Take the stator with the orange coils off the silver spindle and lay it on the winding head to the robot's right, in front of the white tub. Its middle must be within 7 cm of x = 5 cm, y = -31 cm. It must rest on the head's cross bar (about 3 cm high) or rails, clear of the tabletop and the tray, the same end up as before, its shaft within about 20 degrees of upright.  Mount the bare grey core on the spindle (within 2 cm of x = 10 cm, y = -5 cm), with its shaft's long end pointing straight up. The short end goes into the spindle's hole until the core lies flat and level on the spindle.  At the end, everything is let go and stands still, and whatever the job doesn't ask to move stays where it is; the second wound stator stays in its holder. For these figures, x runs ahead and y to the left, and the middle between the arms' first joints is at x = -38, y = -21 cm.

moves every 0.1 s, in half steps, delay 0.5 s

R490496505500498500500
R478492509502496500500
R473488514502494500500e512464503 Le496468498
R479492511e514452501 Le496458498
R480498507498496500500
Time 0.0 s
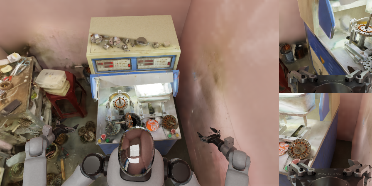C559 R618775347472560575594503533102e606735207 L394775360533560572591500458101e394732218

R476494509500494500500
R475490511502494500500e512470505
R473490512502494500500e510462505 Le496458500
R476496507 Le494452502
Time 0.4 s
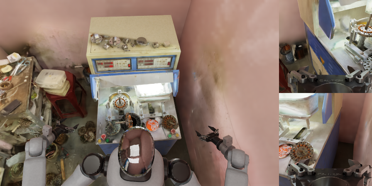C559 R614773349470559575594503535102e607733207 L394775360534560572591500458101e393730218

R475492509500496500500
R473490512502494502500
R473490514502494500500e515468511
R475490513502494500500e515462511 Le498470502
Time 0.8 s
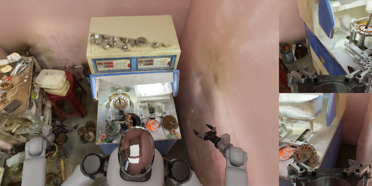C559 R609771351467558574592503538102e609728208 L394775360534560572591500458101e393728218

R474496507 Le496468502
R476492509500496500500
R473490512502494500500
R473490514502494500500e515478513
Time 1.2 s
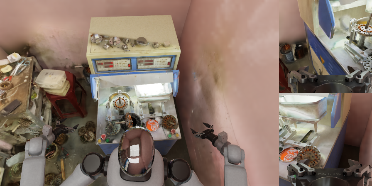C559 R604770353464557574591503541102e611725209 L394775360533561572591500458101e393723218

R473490514502494502500e515474513
R476494509
R476492509500494500500
R473490510502494500500
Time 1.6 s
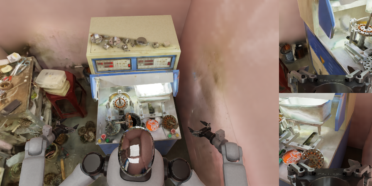C559 R600768355462557573590503544102e614721211 L394775360533561572591500458101e392720219

R473490512502494500500
R473490512502494500500
R475490511
R475490511502496500500e513488515
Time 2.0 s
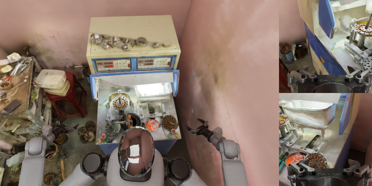C559 R595766358459556572588503547102e616718214 L394775360533560572591500458101e392720219

R473488512502494500500e515486517
R473492512500494500500
R475492511500494500500
R477492511502494500500
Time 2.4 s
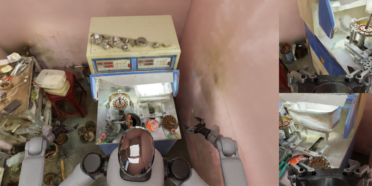C559 R590764360456555571586503551102e619718216 L394775360533560572591500458101e392719219

R477490511502494502500
R473490512
R473490512502496500500
R471488512502494500500
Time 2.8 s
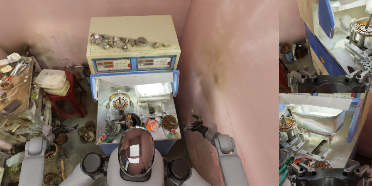C559 R584762362454554570584503554102e621717219 L394775360533560572591500458101e392719219

R475490511502494500500
R476490509502494500500
R475490509
R473490512502494500500
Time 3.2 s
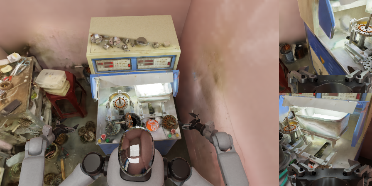C559 R580760364451553569582503557102e624718222 L394775360533560572591500458101e392719219

R471490510502492500500e513490521
R475490509e511490519
R476494509502496500500
R470494508502494502500
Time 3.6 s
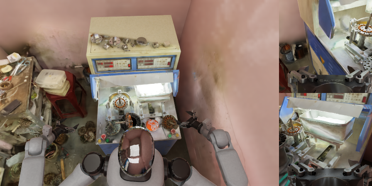C559 R575758366448552568580502560102e627718226 L394775360533560572591500458101e392719219

R473494510502494502500
R473494510
R474492507502496500500
R470492506502494500500
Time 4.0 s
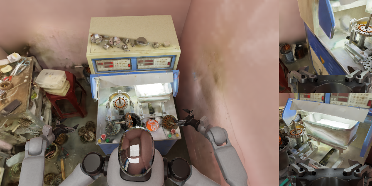C559 R569756369446552566578502563102e629717230 L394775360533560572591500458101e392719219

R470492508502494500500
R470492508502494500500
R473492510502494500500
R474494507
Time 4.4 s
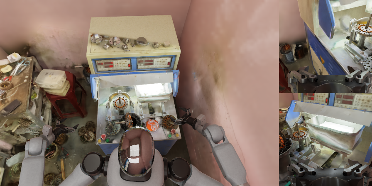C559 R564755370443550565576502565102e632718235 L394775360533560572591500458101e392719219

R474494507500498500460
R470492506500498500460
R468492506500498500464
R470494506500498498483
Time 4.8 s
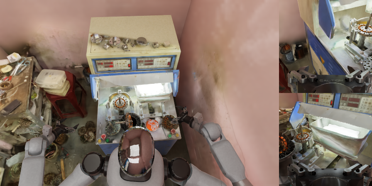C559 R558754372440549563573501568102e634718239 L394775360533560572591500458101e392719219

R472494506500498498494
R472494506
R470494506
R468494506498500498500
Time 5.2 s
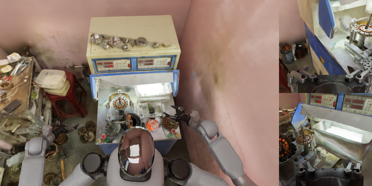C559 R553752374439549562572501569067e636719244 L394775360533560572591500458101e392719219

R468494504
R472494504
R472496504
R470496504500500498500
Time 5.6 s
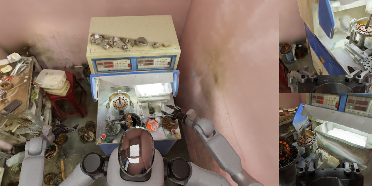C559 R548751375439550562572501570056e638719249 L394775360533560572591500458101e392719219

R468494504
R468494504498500498500
R472496504
R472494502
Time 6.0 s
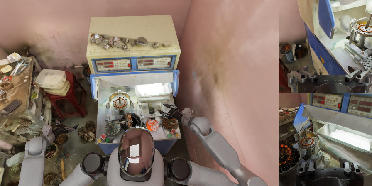C559 R543751376440551562572501569056e640720256 L394775360533560572591500458101e392719219

R472496502
R468496502500500498500
R468498502
R470496502
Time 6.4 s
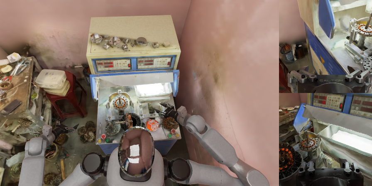C559 R536750377441552561573501569056e641720264 L394775360533560572591500458101e392719219

R472496502498500498500
R470496502
R468496502
R470498502
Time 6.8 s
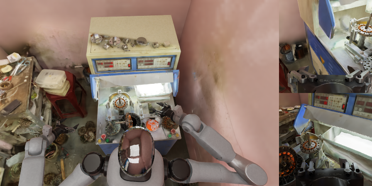C559 R531749378442553562573501568056e642720272 L394775360533560572591500458101e392719219

R472496502
R472496502500500498500 L508502500500502498460
R470496502 L518502497498504498460
R468496500500500498500 L522504497498506496464e494488504
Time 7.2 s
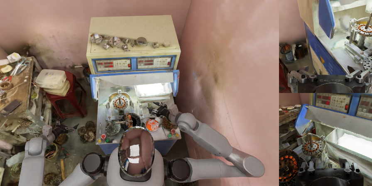C559 R525749379442554561573501568056e642720281 L394775360533560572591500458101e392719219

R468496502 L524504497498506496483
R470496502e490474541 L520506497498506498494
R472498502498500498500e488468537 L526506497498508496500
R476498503 L530506494496508496500
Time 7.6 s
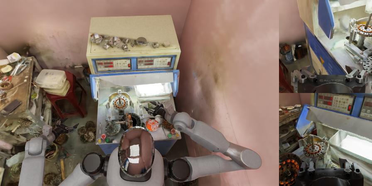C559 R520748380443555561574501568056e641719289 L394775360534560572590500457082e392719219

R472496506 L530506494496508496500
R472498506 L532506496498508496500
R472500504498500498500e482468537 L528506496498508496500
R474500503e480462537 L530506494496508496500
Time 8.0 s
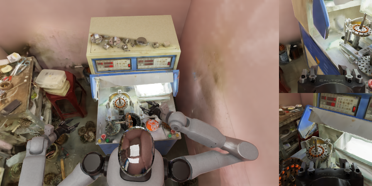C559 R513748380444556561574501568056e639717299 L399776360539560570588497453056e391718220

R474500507 L530506494496508496500
R472502508500502498500 L532506494496508494500
R472504506 L532506494496508494500
R474502505 L528506494498508496500
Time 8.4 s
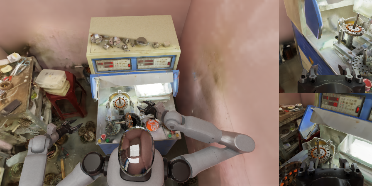C559 R508748380444557560574501567056e636713307 L404777359544561566586494449056e390717221

R476506507498502498500e476464529 L530506494498508496500
R474510507e472460532 L530508494496508496500
R477508511498502498500 L532506494496508496500
R476510509498504498500 L532506494496508496500e492510508
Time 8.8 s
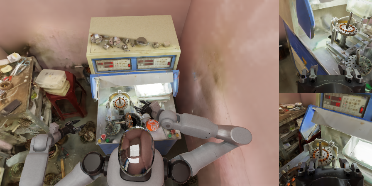C559 R502748381445558561574500567056e632707315 L410778358549561562582490444056e388717223

R477508511 L530506494496508496500e492510508
R476512507498502498500 L528504496498508496500
R479516511496504496500e468478532 L530506496498508496500
R479516511496506496500e464478534 L532506496498508496500
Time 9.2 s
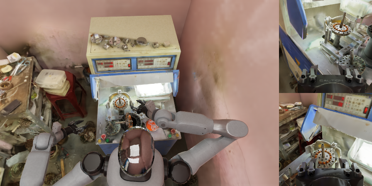C559 R496749382446559560575501566056e627702322 L416779358554561558579487440056e386717225

R479514513498506498500 L532504496498508494500
R479514511498504498500 L530504496498508494500
R483520511496506498500 L528506496498508496500
R483520513498506498500 L530506496498508496500
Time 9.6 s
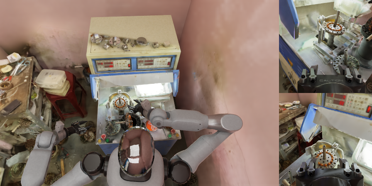C559 R492751384448560561576501564056e621699329 L422780357559561554575484436056e384718227

R483522511498504498500 L532508496496508496500
R483522513498504498500 L530508498496508496500
R485520513496506498500 L528508498498506496500
R490512509 L516506497
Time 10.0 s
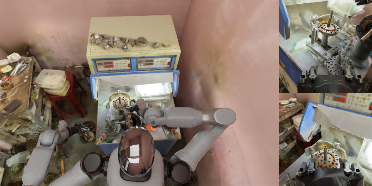C559 R487754386451562562579501562056e614697335 L427781356563560549571480432056e382718230

R492510506 L514506499498504498500
R490514509500504498500 L516508501498506496500
R488516509 L518508501498506496500
R488516507498502498500 L514508501498506496500
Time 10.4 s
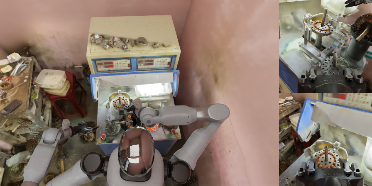C559 R483757389454564562581501559056e608697341 L433783356567559545567477429056e380718234

R492514508498504498500 L514506501498504498500
R492512506 L512506501498504498500
R492512506498502498500 L514506501
R494510506 L510506501498504498500
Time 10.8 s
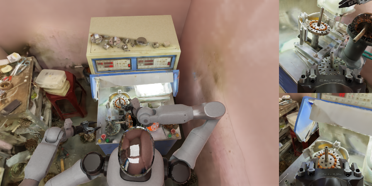C559 R482759390456564563582501557056e605697344 L436784356570558542564476427056e378718236

R494510506498502500500 L510504501
R496508504 L506504502
R496508504498502498500 L506504500498502498500
R496508504 L508504502
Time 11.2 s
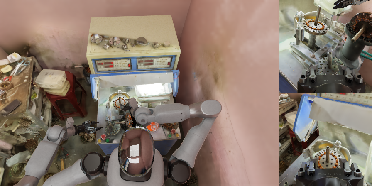C559 R479762391458565563583501556056e601697346 L440785357572558539561473425056e376718240

R496508504500502500500 L506504502498504498500
R496508504 L506504502
R494510502500502498500 L506506504
R496508504 L508506504500502498500
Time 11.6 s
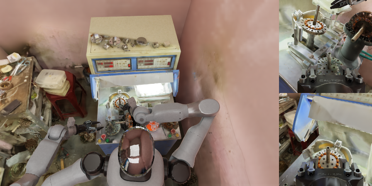C559 R478763392458566562584501555056e599698348 L441786357573557537560473425056e375718242

R496508504498502500500 L508504502
R496508506 L506504502498504498500
R494510504498502498500 L506504502
R496508502 L504504502
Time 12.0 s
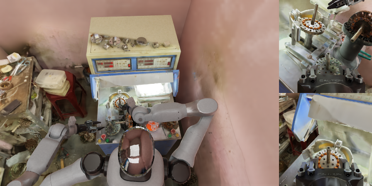C559 R477764393459566563584501554056e597698349 L443787357574557535558471424056e373719245

R498504500
hold
hold
hold
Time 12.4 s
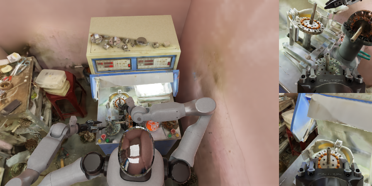C559 R476765394460567563585501553056e596698350 L444788358576556533556470423056e372719247

R496510508500502500487 L508506506500500498486
R493518516500502500487 L519512509500500498486
R491520519500500500491 L523516509500500500491
R493512512 L516510505
R493512512 L516508505
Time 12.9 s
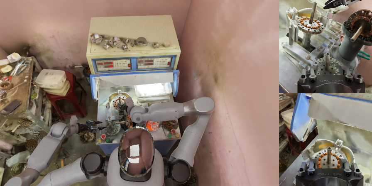C559 R476766394461567563585501553056e594698351 L445788358576556532555470423056e372719248

R491516515 L519512509
R489520517 L524514507
R491518517 L522514507
R491516517 L522514507
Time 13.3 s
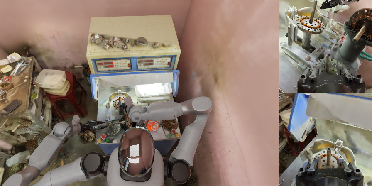C559 R474768397461567563585500552044e593700352 L447790360576556533556469423043e371719251

R491518517 L525514509
R489518517 L524514507
R489518517 L522514507
R489518517 L522516507
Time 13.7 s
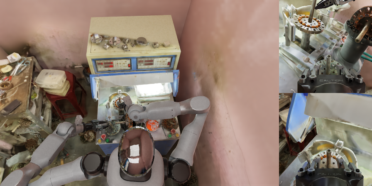C559 R473772400461567563585501552044e591701353 L451793361576556533556469423043e369719255

R495512510 L514510503
R498504504 L506504498
R498500500500500500460 L500502498500500500460
R498500500500500500460 L500500498500502500460
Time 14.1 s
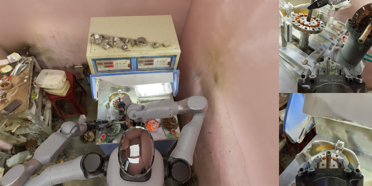C559 R471775403461567563585501552044e589703355 L456796363576556533556470423043e368720260

R498500500500500500469 L500500498498500500469
R500500500500500500489 L500502500500500500488
R500500500500500500489 L500500500500500500488
R500500500500500500489 L500500498500500500488
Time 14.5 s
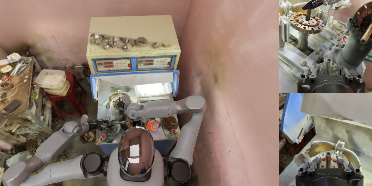C559 R470777405461567563585501552038e587704355 L458798364576556533555470423037e367720263

R498490504 L504492494
R496480508 L509482487
R494476508 L511478489
R494466508 L516468493
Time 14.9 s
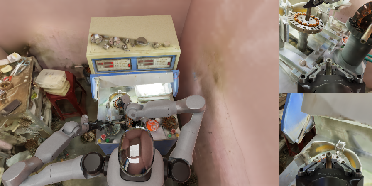C559 R470777405461567563585501552013e587704356 L458798364576556532555469422013e367720263

R496454508 L516462495
R496446508 L518458495
R497458510 L514470497
R498460506 L506472502506502500490
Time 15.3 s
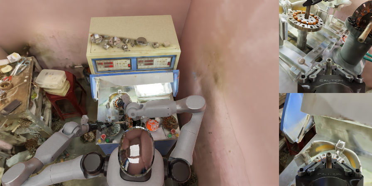C559 R470777405462569562585501552013e587704355 L458798362576557532556469423013e368720261

R500456502 L500470502508502502490
R500446500504500504490e512490493 L500464502510502503490
R500446500504500504490e512490493 L500466500510502503490
R502450500 L500466502510502503490
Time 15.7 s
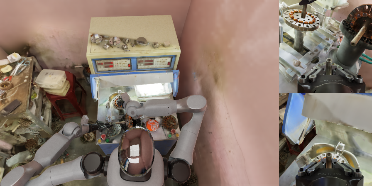C559 R470773405462569561585501552013e587702355 L460794360575557532556469423013e369720258

R502450498506500502490 L496468502510500503490
R502448498506500502490 L492466504512500503490
R502450498 L490466505512502505490
R504450498506500504490 L490466505510502505490
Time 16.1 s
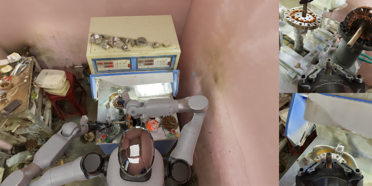C559 R470768403462569561585501552013e589700354 L459790359574559533557473422013e370720254

R504452498506500504490 L492466504510500505490
R504454496 L492466504512500507490
R502454496 L490464505514502507490
R504454498 L488464503512502505490e513490477
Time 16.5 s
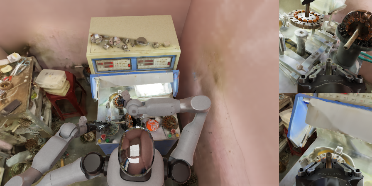C559 R471763401462569561585501552013e590697353 L456786359571560536558479421013e372720249

R504456498 L486464505512502507490e513488477
R502464500 L494474504510502503490
R498472504 L500480504508500502490
R498476506 L500484502
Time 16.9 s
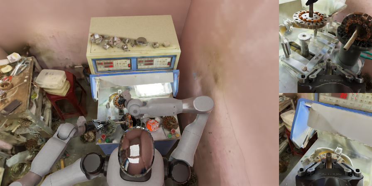C559 R473758400462569561585501552013e592695351 L454782359568562539559486420013e374720245

R498478506 L498482502506500502490
R498478506 L496482504506502504490
R498478508 L498482504506502502490
R498478508 L498482506506500502490
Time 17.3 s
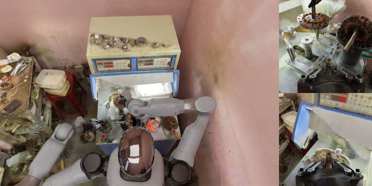C559 R474754398461569561585501553013e593693350 L451778359565562543559494419013e376719240

R498482506 L498482506508500502490
R498490504 L498482506508502502490
R500494504 L500484506
R500496502 L502486506
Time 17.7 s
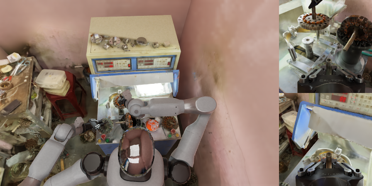C559 R474754398461569561585501553013e593693350 L450777359564563544559496419013e377719239

L502488506
L502488506
L502492504
L502494502
